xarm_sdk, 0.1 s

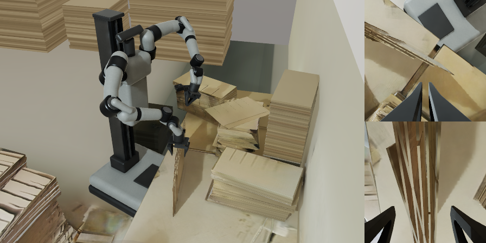R 370 -117 183, 2 -6 -100, 92 40 0, 64. L 266 132 329, -21 -28 -94, -82 58 1, 7. Camera 1167 -1290 1361, -45 69 -56, 84 55 0
right.set_servo_cartesian([370.4, -116.5, 182.6, -179.9, 3.7, 113.7])
right.set_gripper_position(606)
left.set_servo_cartesian([266.0, 131.9, 329.4, 179.5, -20.5, -125.2])
left.set_gripper_position(69)

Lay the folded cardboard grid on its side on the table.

right.set_servo_cartesian([368.9, -111.9, 180.4, -180.3, 3.2, 114.4])
right.set_gripper_position(622)
left.set_servo_cartesian([269.0, 134.8, 331.7, 179.6, -20.1, -124.5])
left.set_gripper_position(71)
